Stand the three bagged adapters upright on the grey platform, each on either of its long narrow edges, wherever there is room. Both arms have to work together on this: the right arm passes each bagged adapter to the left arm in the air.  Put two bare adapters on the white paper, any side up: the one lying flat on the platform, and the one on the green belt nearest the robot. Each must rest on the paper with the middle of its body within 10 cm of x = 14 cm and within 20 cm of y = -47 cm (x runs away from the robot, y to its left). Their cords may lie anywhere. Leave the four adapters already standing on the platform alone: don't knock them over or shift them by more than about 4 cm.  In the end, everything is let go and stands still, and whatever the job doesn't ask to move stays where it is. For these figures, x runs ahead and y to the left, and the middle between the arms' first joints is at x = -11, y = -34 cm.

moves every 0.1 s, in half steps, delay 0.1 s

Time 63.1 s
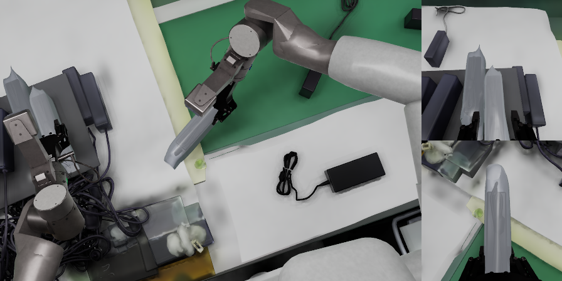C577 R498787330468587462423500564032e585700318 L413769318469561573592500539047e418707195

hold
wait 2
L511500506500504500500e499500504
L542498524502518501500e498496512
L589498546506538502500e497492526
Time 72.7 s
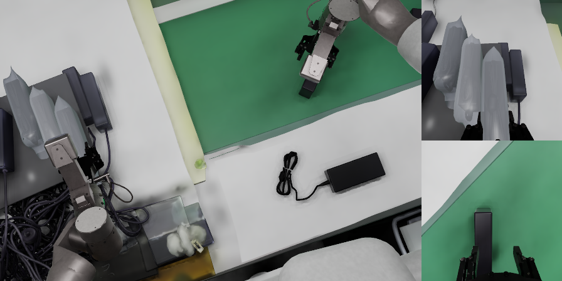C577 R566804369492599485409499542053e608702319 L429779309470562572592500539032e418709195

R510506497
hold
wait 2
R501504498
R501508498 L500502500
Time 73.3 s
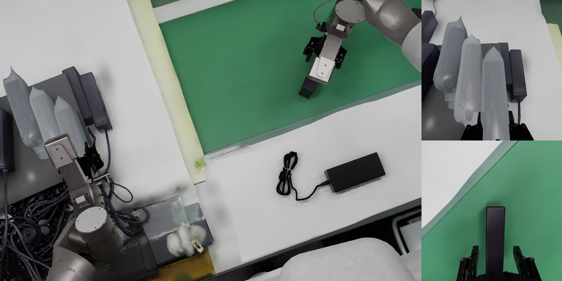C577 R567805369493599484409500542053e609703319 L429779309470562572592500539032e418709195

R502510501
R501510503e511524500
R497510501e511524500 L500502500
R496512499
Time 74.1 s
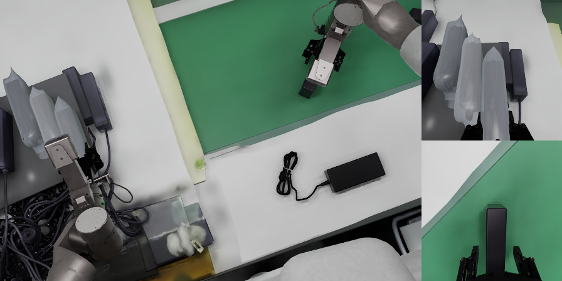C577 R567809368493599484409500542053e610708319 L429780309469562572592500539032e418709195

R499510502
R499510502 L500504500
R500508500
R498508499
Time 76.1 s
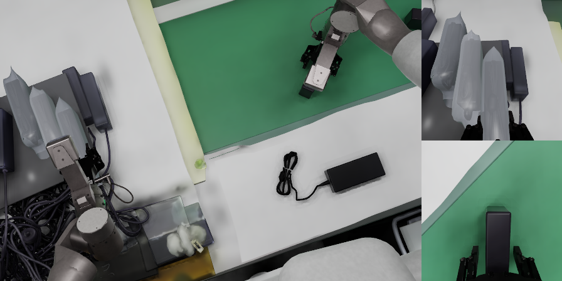C577 R567817369493599484409500542053e608713319 L429782309469562572592500539032e418709196

L500506500
L500506500
L500510500
L500500500
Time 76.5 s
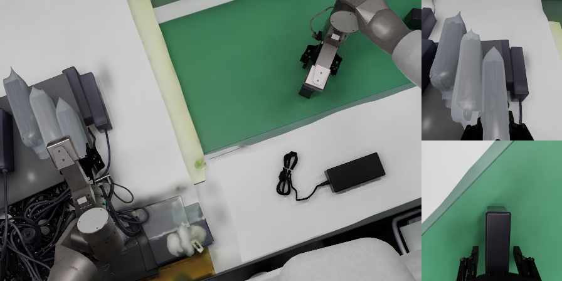C577 R567817369493599484409500542053e608713319 L428783310469561573592500539032e418709196

L500500500500500500490
hold
hold
hold
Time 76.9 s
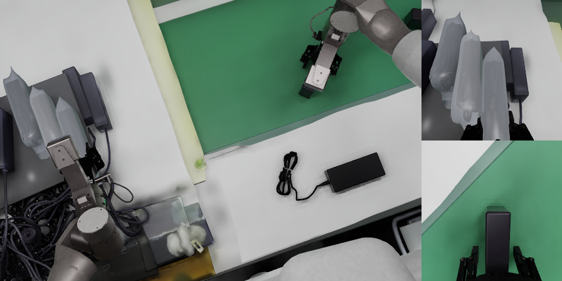C577 R567817369493599484409500542053e608713319 L428783310469561573592500539032e418709197

R500500500500500500460 L500500500500500500517
R500500500500500500460 L500500500500500500517
R500500500500500500460 L500502500500500500515
R500500500500500500469
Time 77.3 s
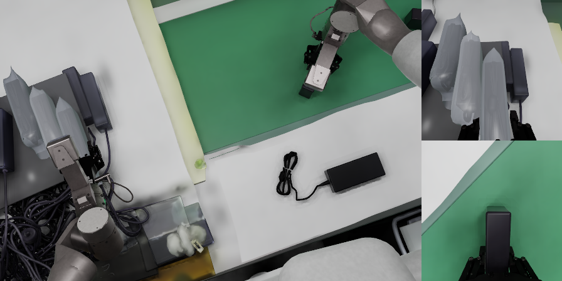C577 R567817369493599484409500542032e608713319 L428782310469561573592500539047e418709196

R500500500500500500469
R500500500500500500469
hold
R500484500 L501486498
R501466498 L500470500
R503442499 L499448504
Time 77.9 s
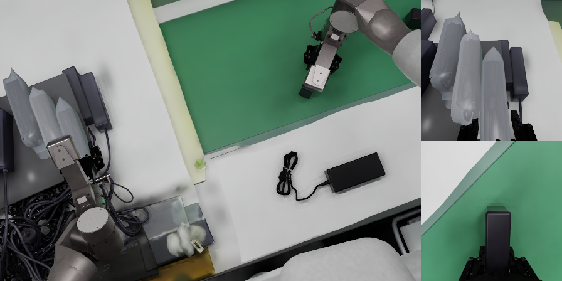C577 R567814368493599484409501542032e610711319 L428781310470561573592500539047e418709195

R505428498 L497436507
R502422494 L496430511
R504422491 L495428513
R502450494 L496454509
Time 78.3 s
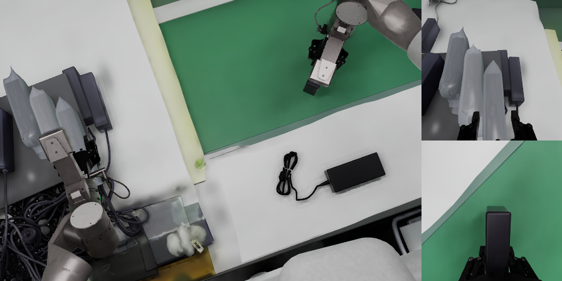C577 R568801366494599484409501542032e614704318 L428769311470562572592500539047e419708193

R501478503 L496478505
R502496501
hold
hold
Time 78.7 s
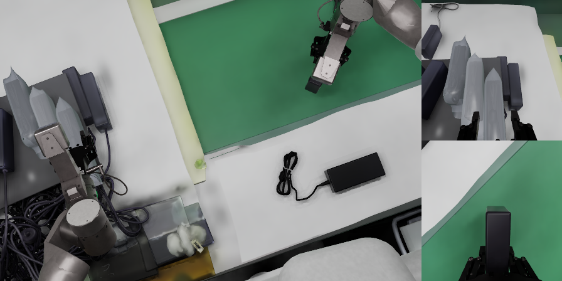C577 R568798366493599484409500542032e616702318 L428767312469561573592500539047e419708192

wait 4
R489500496e497500501
R458504482498502506490e490498503
R415510460496506509490e482496504
R383516435495508513490e470492506
R366520412495508513490e464488506
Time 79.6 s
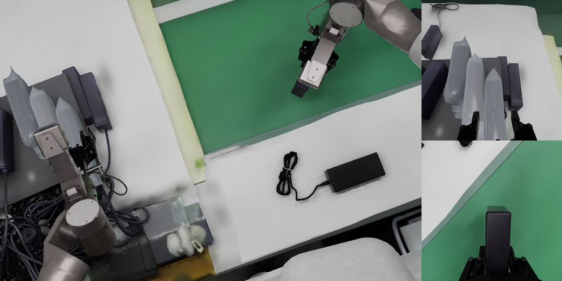C577 R554799360485598483412495548032e613701318 L428767312469561573592500539047e419708192

R365522392494510511490e457486505
R373524376493512506490e453486506
R394528366495512502490e452486503
R419532363497510497490e450486503
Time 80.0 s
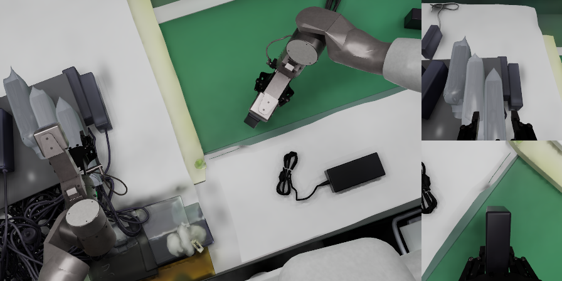C577 R528804338477596483419491558032e605698319 L428767312469561573592500539047e419708192

R448534365499508491490e451488501
R474534375500508487490e453488500
R498530390501506485490e460488498
R514526411503502486490e467490498
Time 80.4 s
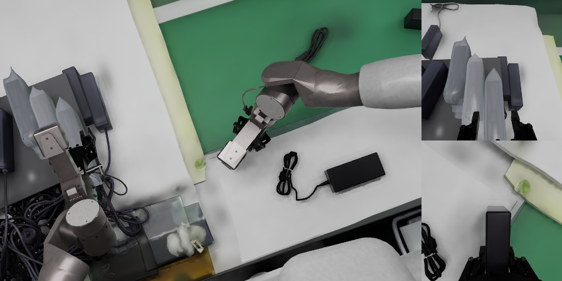C577 R521810314483597484423497564032e597696319 L428767312469561573592500539048e419708192

R516520434504500489490e474492497
R513512460503500493490e484496498
R507506481e492498499
R503502497
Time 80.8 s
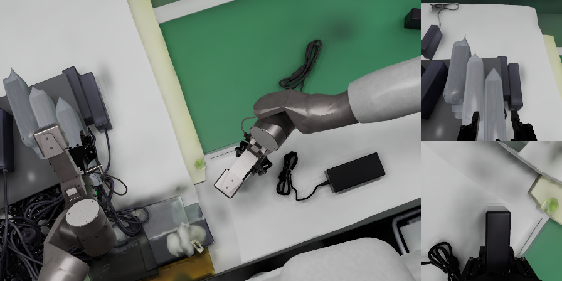C577 R523812305488598486424500565032e593695319 L428767312469561573592500539048e419708192

hold
hold
R501504496
R501504496
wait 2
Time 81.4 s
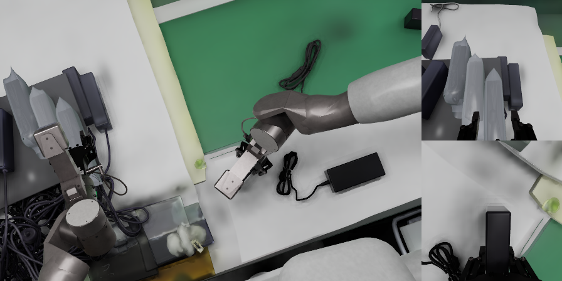C577 R524813305489598486424500565032e593695319 L428767312469561573592500539048e419708192

hold
R500504500
R500508500
R500510500
R500510500e513528505
R499510502e517532506
R498506499
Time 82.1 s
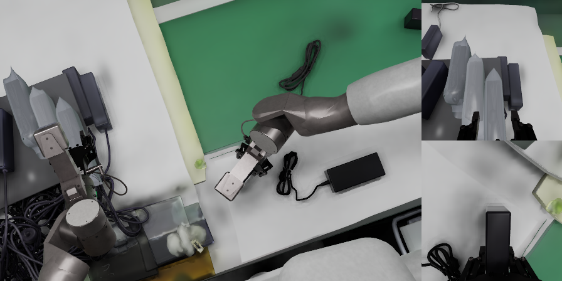C577 R524815305489598487423500564032e593698319 L428767312469561573592500539048e419708192

R499506502
R499504504
R499504504e510520502
R500500500
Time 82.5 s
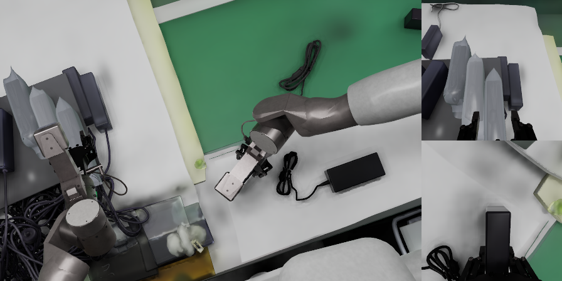C577 R524816305489598486423500564032e595701319 L428767312469561573592500539048e419708192

R500500500500500500490
hold
hold
hold
